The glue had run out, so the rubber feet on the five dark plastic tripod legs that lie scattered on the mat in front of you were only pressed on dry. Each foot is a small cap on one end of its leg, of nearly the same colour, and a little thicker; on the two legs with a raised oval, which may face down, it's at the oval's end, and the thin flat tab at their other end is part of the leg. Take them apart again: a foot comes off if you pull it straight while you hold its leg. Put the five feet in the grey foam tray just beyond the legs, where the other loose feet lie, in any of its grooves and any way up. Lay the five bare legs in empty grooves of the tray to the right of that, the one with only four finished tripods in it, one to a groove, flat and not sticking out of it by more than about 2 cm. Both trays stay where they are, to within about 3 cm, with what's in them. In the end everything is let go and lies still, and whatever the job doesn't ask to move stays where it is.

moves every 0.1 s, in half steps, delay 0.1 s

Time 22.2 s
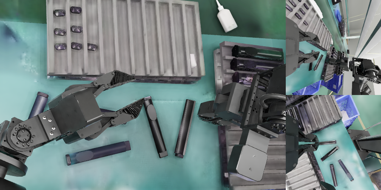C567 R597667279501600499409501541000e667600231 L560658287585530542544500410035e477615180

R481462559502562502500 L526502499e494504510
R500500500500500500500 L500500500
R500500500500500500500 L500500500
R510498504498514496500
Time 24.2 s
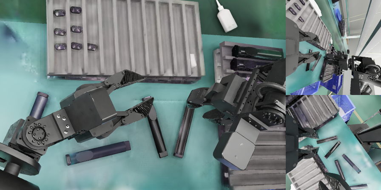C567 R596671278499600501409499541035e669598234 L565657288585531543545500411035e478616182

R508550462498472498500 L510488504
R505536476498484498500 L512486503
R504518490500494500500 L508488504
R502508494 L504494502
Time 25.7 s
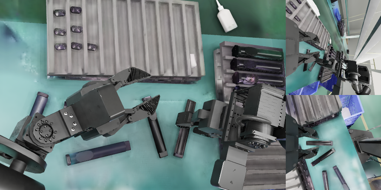C567 R597684273500600500404500527035e669597233 L566655289585531542544500410035e477616183

R498506500500498500465 Le486498507
R498504498498498500465 Le486498507
R498500500498500500474
R500502500500500500481
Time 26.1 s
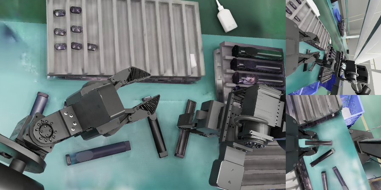C567 R597684273500600500404500527020e669597233 L566655289585530542544500410035e476616184

R500488500500500500481 L508502500
R498476500500500500481 L514504499
R500448504500502500490 L524506499
R502426508502504500490 L526508499
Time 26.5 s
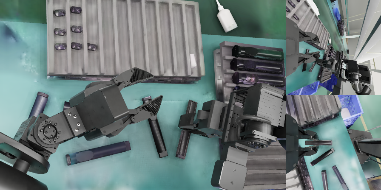C567 R597680272500600499404500527020e670596233 L569655289585531542544500410035e477616184

R507416532502526500490 L532508497
R512418551502546500490 L534508496
R522428581502574500490e495502518 L536508496e503508516
R523438599502594500490e479520527 L536510498e501508518
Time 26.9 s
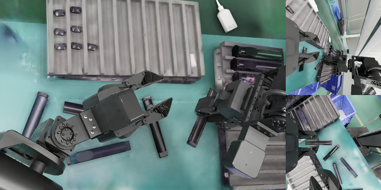C567 R600664281500600499418501558020e670595235 L575657288585530543545500411035e480618186

R520464593502582500490 L538512494
R512486576502566502490 L538512494
R508508542500538502490 L534508496
R501516520502516502490e501492520 L528508499e499506516
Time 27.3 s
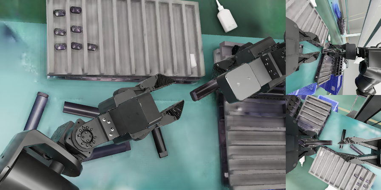C567 R603660296500600500454500589020e666599239 L582659288585530542544500410035e481619188

R502512506e511482518 L516506499e491504514
R504504500 L504504496
L500504498
L498502498
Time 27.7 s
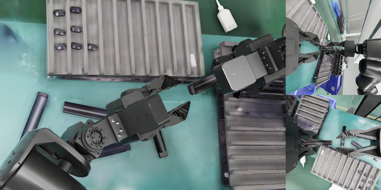C567 R603662297500600501456499590020e666598241 L584659288585530542544500410035e482620190

hold
L506506504
L514508509
L523510515
Re511478522 L527512517
